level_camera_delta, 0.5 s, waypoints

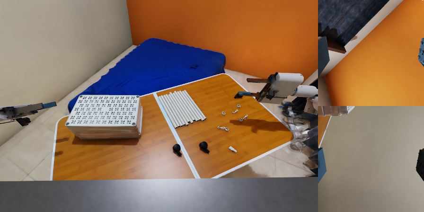R 392 430 462, -99 0 10, 0 -100 -1, 72. L -437 407 339, 96 -5 26, -15 71 69, 70. Base. Camera 668, 0 77 64, 100 0 0

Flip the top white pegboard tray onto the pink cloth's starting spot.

R500500500500500500499 L462594543433486477499 B500500500
